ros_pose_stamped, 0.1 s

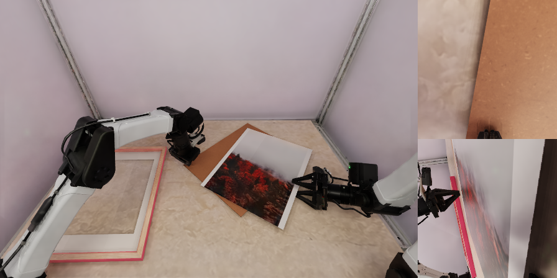R 305 -291 33, 42 85 -32, -19 -26 -95, 54. L 436 87 17, 16 -10 -98, -58 -81 -1, 0. Camera -86 3 579, 77 0 -64, 0 -100 0
right_pose: {position: {x: 0.3046, y: -0.2910, z: 0.0334}, orientation: {x: -0.786, y: 0.207, z: -0.119, w: 0.570}}
right_gripper: {position: 0.0540}
left_pose: {position: {x: 0.4362, y: 0.0870, z: 0.0172}, orientation: {x: 0.947, y: -0.306, z: 0.093, w: 0.023}}
left_gripper: {position: 0.0000}

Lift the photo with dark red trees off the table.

right_pose: {position: {x: 0.3171, y: -0.2836, z: 0.0326}, orientation: {x: -0.789, y: 0.215, z: -0.133, w: 0.560}}
right_gripper: {position: 0.0544}
left_pose: {position: {x: 0.4339, y: 0.0884, z: 0.0031}, orientation: {x: 0.949, y: -0.305, z: 0.083, w: 0.019}}
